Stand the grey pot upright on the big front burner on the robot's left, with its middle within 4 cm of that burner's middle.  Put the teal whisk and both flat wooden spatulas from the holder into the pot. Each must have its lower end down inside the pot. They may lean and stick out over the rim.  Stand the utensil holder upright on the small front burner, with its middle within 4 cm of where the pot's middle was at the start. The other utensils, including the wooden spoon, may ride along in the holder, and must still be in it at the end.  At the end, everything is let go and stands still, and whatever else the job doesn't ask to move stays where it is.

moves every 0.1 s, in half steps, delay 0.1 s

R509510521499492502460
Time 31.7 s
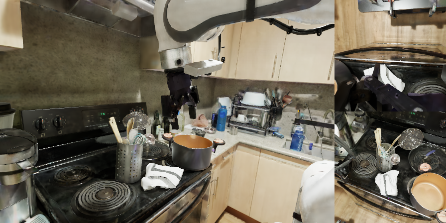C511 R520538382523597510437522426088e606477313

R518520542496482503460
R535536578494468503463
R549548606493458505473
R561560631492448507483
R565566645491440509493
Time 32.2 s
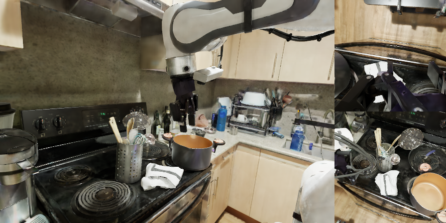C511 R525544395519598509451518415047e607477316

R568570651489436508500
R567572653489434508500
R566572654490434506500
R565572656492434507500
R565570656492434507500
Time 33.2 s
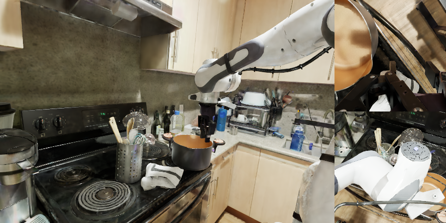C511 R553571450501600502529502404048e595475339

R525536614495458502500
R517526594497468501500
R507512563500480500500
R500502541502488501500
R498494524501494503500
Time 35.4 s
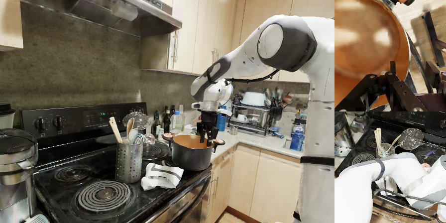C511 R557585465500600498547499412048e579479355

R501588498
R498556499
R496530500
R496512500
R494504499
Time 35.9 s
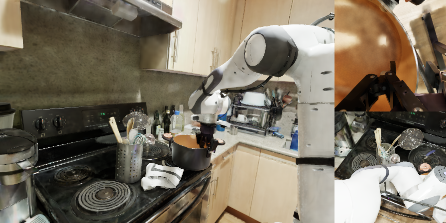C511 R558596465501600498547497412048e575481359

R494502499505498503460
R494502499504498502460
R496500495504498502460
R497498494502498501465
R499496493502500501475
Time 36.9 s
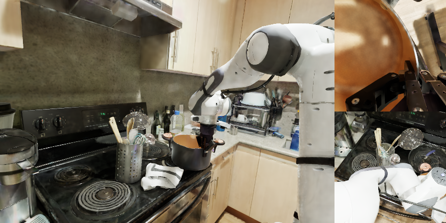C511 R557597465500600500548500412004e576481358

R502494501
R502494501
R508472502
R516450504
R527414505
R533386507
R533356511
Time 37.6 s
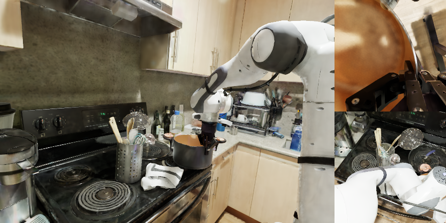C511 R561591463501600498549498413004e580479355

R523332520504506502496
R505320507505510503496
R491318491505512503496
R461358447505518503496
R434398407505522503496
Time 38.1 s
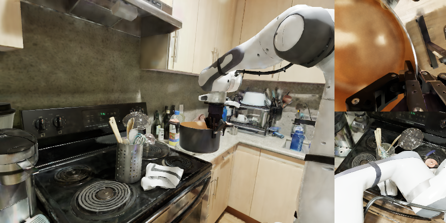C511 R565565460502600497546497411004e589476346

R410438376505522503496
R402466358505522503496
R402478349504524505496
R410480348506524506496
R412478352506524506496
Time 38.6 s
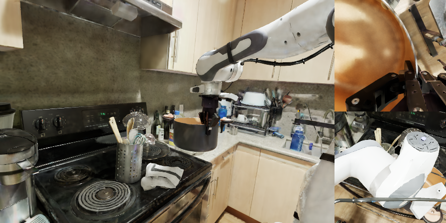C511 R548561434503600497534496406004e601475332

R416476354507526504496
R414476357507526504496
R410476360506526506496
R404478363505524507496
R395478366504524509496
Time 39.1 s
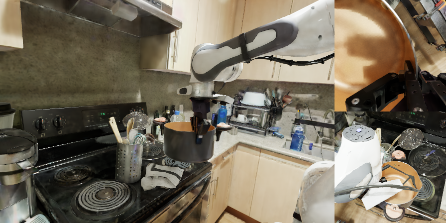C511 R533561406504600499521498402004e610477319

R386480370502524508496
R379480375502524508496
R368484387502522508496
R357486395502520508496
R344490410501518507496
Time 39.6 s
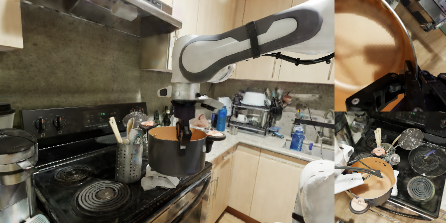C511 R514562380503600500509500400004e611478316

R331494422499516506496
R318498442498514504496
R304502459498510504496
R293506474496508503496
R286510484494506503496
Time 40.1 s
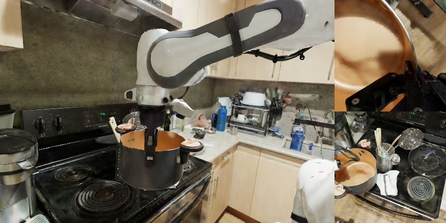C511 R489565367501600503503503400004e597475321

R288516492494506503496
R291522495495504502496
R317538510
R343552521
R381570538
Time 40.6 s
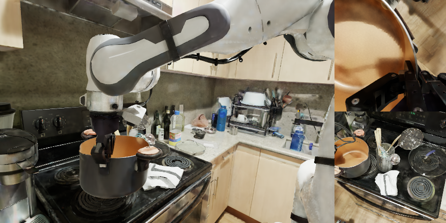C511 R459572364500600500503500400004e574476333

R412582548
R437580548
R455572546
R466558541
R473548533
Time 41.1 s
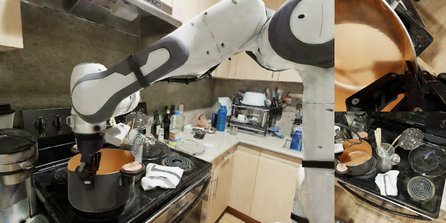C511 R451589370501600499503499400004e560481341

R477536526
R481528522
R483524518
R486522517
R490522515
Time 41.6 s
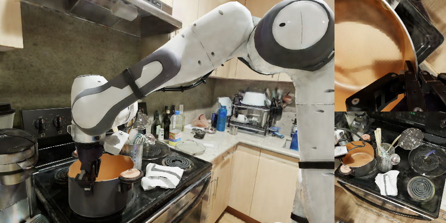C511 R450594372500600500503500400004e557482343

R491520513
R492518511
R490518510
R491518509
R492518507
R493516505
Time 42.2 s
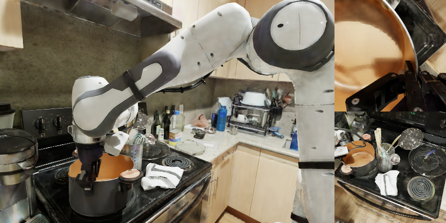C511 R449595374500600501502501400004e556483343

R493512501
R495506497
R496504495
R498504495
R500504496
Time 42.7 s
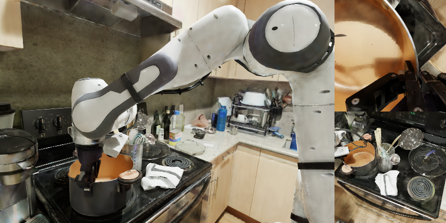C511 R448596374499600501501501400004e555483344

R501504494
R503504495
R503504495
R503502495499500497540
R505500496498500499540
R504498497498500499540
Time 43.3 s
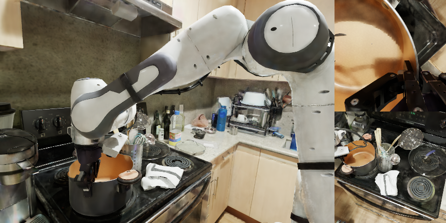C511 R448596374500600500501500400016e555483344

R504496500498500499532
R504492502498500499523
R504490502500500500513
R504466502499502502505
R505444503501504503500
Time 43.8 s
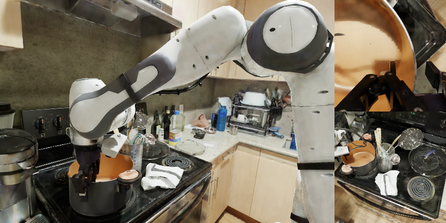C511 R448596374500600500501500400048e555483344

R513406514502510508506
R523374524504516514506
R551372564505526523500
R581384599506534531500
R606412628507540533500
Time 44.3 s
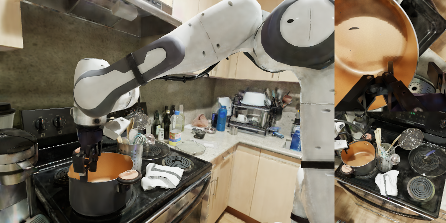C511 R448577382492600504491503400054e563480341

R617436641509542537500
R618450639510542540500
R613454635510540540500
R612454629510538540500
R608452627511536538500
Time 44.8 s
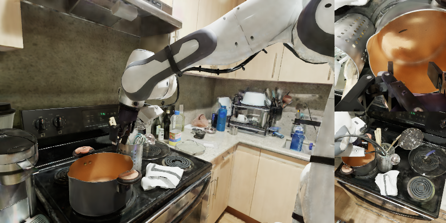C511 R465566412472595515463504407054e578475337

R598456613510532535500
R590460599511528531500
R571470570509522525500
R556476551507516520500
R538484523506508515500
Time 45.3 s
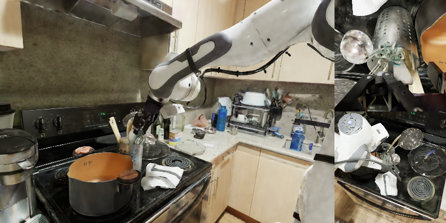C511 R479560433460588526445500416054e585474336

R526490507504504509500
R520494497504500505500
R519494494504500505500
R519494494504500505500
R519496494504500505500
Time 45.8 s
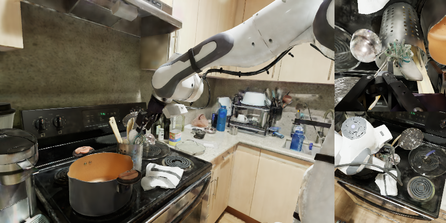C511 R480559434459587527444500417054e586474335

R519496494
R515496494
R509496496
hold
hold
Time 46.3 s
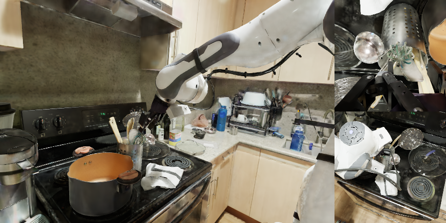C511 R483558433457586529444500417054e588474333

R495502502
R495502504
R495502504
R497502505
R497502505
R495502504
R495502504
R495502504
R495500504
R496500503
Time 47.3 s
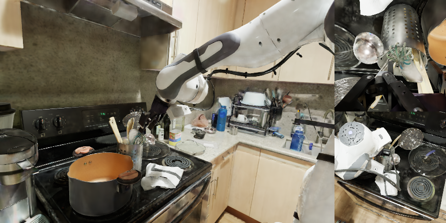C511 R482559433457586529444500417054e588474333

R496498503
hold
hold
hold
hold
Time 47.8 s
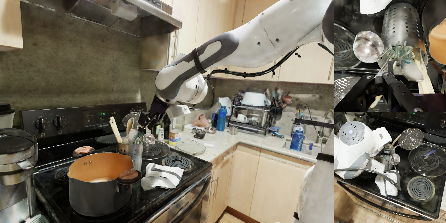C511 R482558434457586529444500417054e587474334

hold
R489520508
R477542517
R465564527
R456578531
R457572529
R462560525
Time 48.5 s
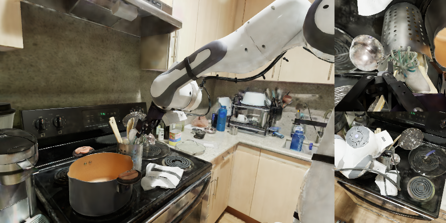C511 R478569437458586528443499418054e582475339

R473534517
R482514508
R489500503
R494494499
R496494498
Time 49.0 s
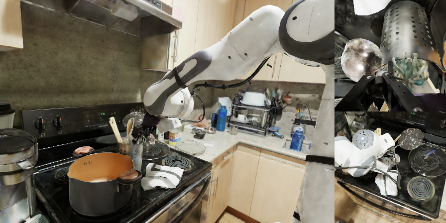C511 R475574440458586528443500418054e576476343

R497496496
R497496496502500501460
R500496496500500500460
R504498497500500500460
R505498498500500500460
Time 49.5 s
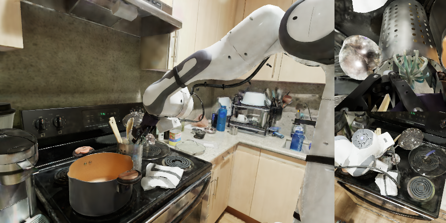C511 R474573440457586529444500417032e576476343

R505498498500500500469
R505498498500500500473
R505498498500500500473
R505498498500500500473
R504498497
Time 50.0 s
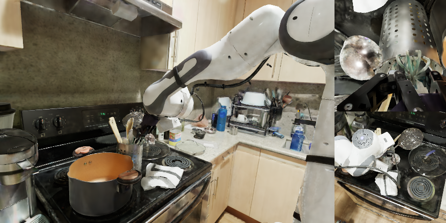C511 R474573440457586529444500417028e576476343

R505498496
R503498495
R502500496
hold
hold
R514478496
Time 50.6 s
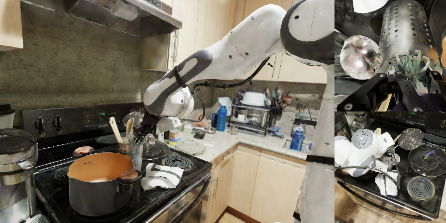C511 R474573439457586529444500417028e577476342

R526456494
R541432492
R551416489
R568394487
R581378485
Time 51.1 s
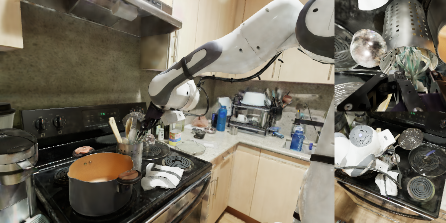C511 R479561439456585528444499417028e585475337

R594360483
R599350481
R595350484
R591356488
R572388494500504496490
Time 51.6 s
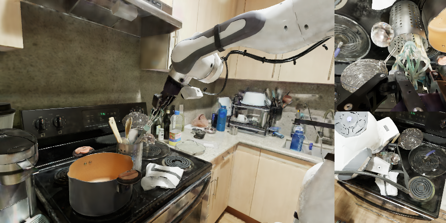C511 R496534434455585528445498416028e599475325

R555416500501504494490
R532456508501504494490
R515482515502504492490
R506496519500504491490
R505500521500504491490
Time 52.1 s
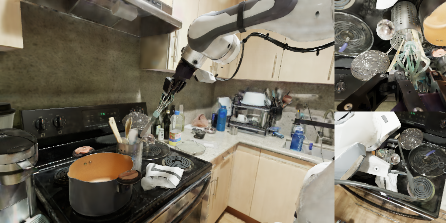C511 R502523432454584528445498416028e605476319

R503500520499504493490
R502498522501504494490
R500498521501504494490
R499498515
R496500507
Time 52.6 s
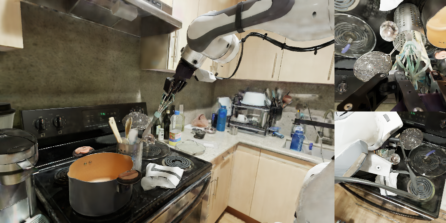C511 R503523434457586528445500417028e604476320

R496500503
hold
hold
R502498496
R502498496
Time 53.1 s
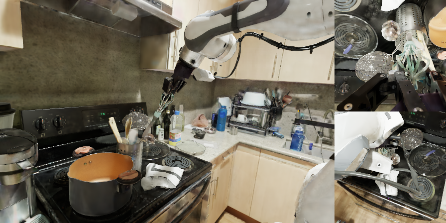C511 R502523435458586529444500417028e603475321

R502498496
R502500496
R502500496
R502500496
R502500496
R502500496
R502500496
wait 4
R484508487494498503490
R468512476488498505490
R435520456476494510490
R407526440468492512490
R387542436460490515490
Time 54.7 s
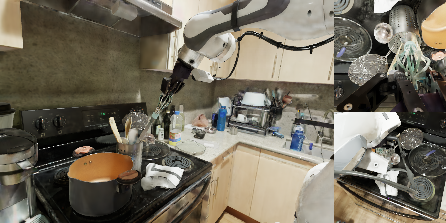C511 R498526428455587521446492416028e602475322

R376554439457488516490
R383588455457488516490
R395618470458488514490
R418646492464488512490
R435664506468490512490
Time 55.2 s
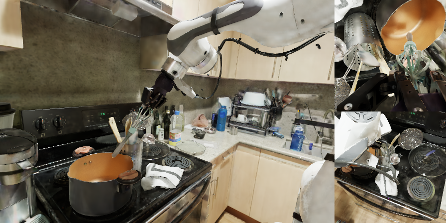C511 R480543416448585494453465419028e593474331

R450670516475492512490
R456668517480494512490
R463640518485496510490
R468614517491496509490
R474580518496498507490
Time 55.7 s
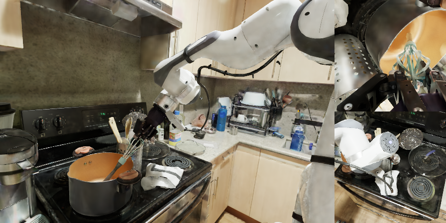C511 R474573415445581477458450424028e580476342

R479558518501500507490
R483532518503500506490
R485516519504502505490
R488514518505502503490
R488514518505502503490
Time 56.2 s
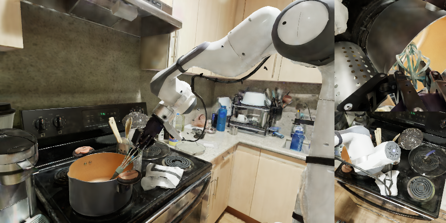C511 R473579415444579475459448425028e576477346

R488514518505502503527
R489514519505502503527
R491512516505500503527
R493508510502500501519
R494500506501500503509
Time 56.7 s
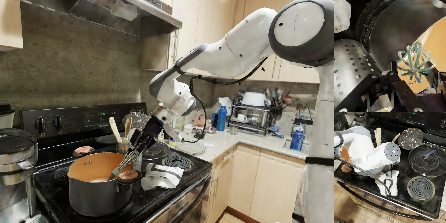C511 R472581417444580478459449424054e574477346

R495492504
R499492502
R500494500
R502496496
R502496496
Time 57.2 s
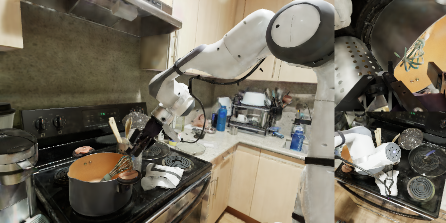C511 R471580418443579478459449424054e574477346

R502498496
R502498496
R502498496
R502498496
R502498496
R502498496
R502498496
R502498496
R502498496
R502498496
R502498496
hold
R511478501502504496500
R518458505506508494500
R526422512511518488500
R530392516519528481500
R508388518525542470500
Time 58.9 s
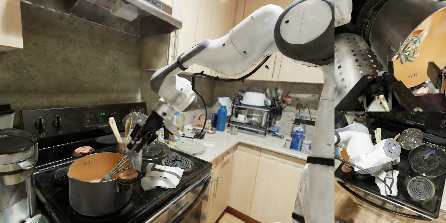C511 R474572420445582484454454424054e578476343

R483394514528552461500
R459418509527556458500
R455452512522544469500
R444462524522546469500
R441474534528552465500
